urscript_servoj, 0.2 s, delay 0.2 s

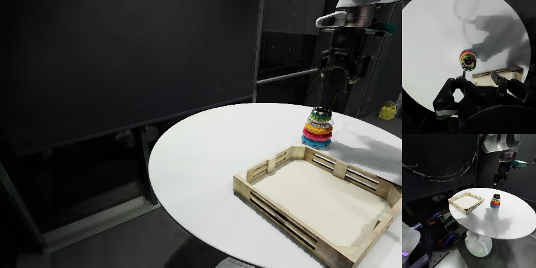R joints -28 29 20 -93 -11 119 -86, 660 -136 217, 0 0 -100, -99 15 0, 74. Camera 280 560 436, 77 -42 -47, -50 -86 -5
servoj([-0.4914, 0.5013, 0.3414, -1.6309, -0.1918, 2.0748, -1.4947])
rq_move(39)

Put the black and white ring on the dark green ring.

servoj([-0.4928, 0.4976, 0.3445, -1.6310, -0.1896, 2.0666, -1.4966])
rq_move(38)
